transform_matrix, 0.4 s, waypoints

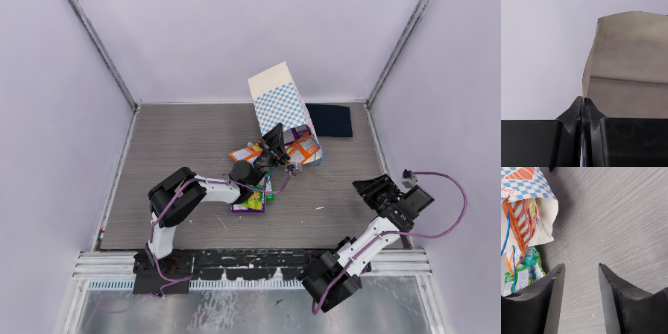R 213 -368 173, 88 8 -47, -31 -66 -68, 35. L 357 -99 310, 62 -64 44, 13 -48 -87, 3. Camera -165 -12 972, 50 1 -87, 0 -100 -2
right matrix: 0.366 -0.308 0.878 0.213 -0.744 -0.664 0.077 -0.368 0.559 -0.682 -0.472 0.173; gripper: 0.035
left matrix: -0.770 0.131 0.625 0.357 -0.602 -0.475 -0.642 -0.099 0.213 -0.870 0.445 0.310; gripper: 0.003

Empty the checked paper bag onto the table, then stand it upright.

right matrix: 0.366 -0.308 0.878 0.213 -0.744 -0.664 0.077 -0.368 0.559 -0.681 -0.472 0.173
left matrix: -0.796 0.184 0.577 0.347 -0.572 -0.541 -0.616 -0.092 0.198 -0.821 0.536 0.334; gripper: 0.000
